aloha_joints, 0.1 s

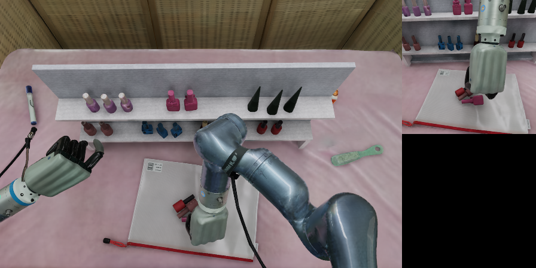R joints 87 -103 67 -41 -81 -102 -155, 317 -40 106, 52 -24 -82, -85 -7 -52, 39, tips -30 93 117, -47 129 135, -43 80 86, -55 81 70, -70 83 57. L joints -48 -91 35 -37 80 119 28, 433 219 250, 76 -35 -54, -3 -86 51, 25, tips 5 94 116, 22 120 139, 25 80 89, 38 82 73, 54 83 61. Camera 222 -27 857, 36 1 -93, 2 -100 0
[-0.841, -1.583, 0.613, -0.651, 1.393, 2.080, 0.491, 0.24, 0.005, 0.094, 0.116, 0.022, 0.120, 0.139, 0.025, 0.080, 0.089, 0.038, 0.082, 0.073, 0.054, 0.083, 0.061, 1.512, -1.801, 1.164, -0.710, -1.409, -1.775, -2.708, 0.38, -0.030, 0.093, 0.117, -0.047, 0.129, 0.135, -0.043, 0.080, 0.086, -0.055, 0.081, 0.070, -0.070, 0.083, 0.057]

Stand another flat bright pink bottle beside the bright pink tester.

[-0.833, -1.578, 0.590, -0.650, 1.410, 2.072, 0.491, 0.32, 0.005, 0.094, 0.116, 0.022, 0.120, 0.139, 0.025, 0.080, 0.089, 0.038, 0.082, 0.073, 0.054, 0.083, 0.061, 1.543, -1.822, 1.152, -0.669, -1.416, -1.773, -2.722, 0.45, -0.030, 0.093, 0.117, -0.047, 0.129, 0.135, -0.043, 0.080, 0.086, -0.055, 0.081, 0.070, -0.070, 0.083, 0.057]
